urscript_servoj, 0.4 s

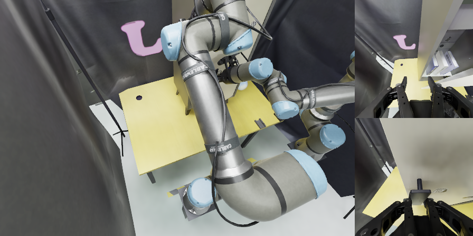R joints -19 -95 -97 -49 56 46, 467 112 523, 68 18 -71, 27 -96 0, 31. L joints -90 -78 -72 -80 88 2, 500 239 798, 66 -4 -75, -6 -100 0, 62. Camera -84 528 1173, 50 -20 -84, -36 -93 0
servoj([-0.3281, -1.6603, -1.6936, -0.8581, 0.9763, 0.8099]) # right
rq_move(164) # right
servoj([-1.5640, -1.3577, -1.2586, -1.3985, 1.5440, 0.0435]) # left
rq_move(74) # left

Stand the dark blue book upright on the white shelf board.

servoj([-0.3542, -1.7360, -1.5977, -0.9176, 0.9487, 0.8780]) # right
rq_move(254) # right
